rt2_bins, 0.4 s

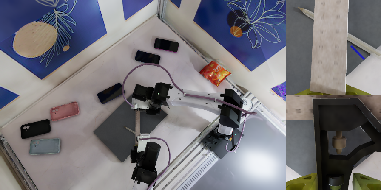R 326 -112 101, 8 7 -99, 76 -65 2, 28. L 229 59 67, 53 -15 -83, -59 -77 -24, 0. Camera 195 58 999, 22 -20 -96, -66 -75 0

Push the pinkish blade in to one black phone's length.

0 128 128 128 128 128 128 255 127 128 128 128 128 128 255
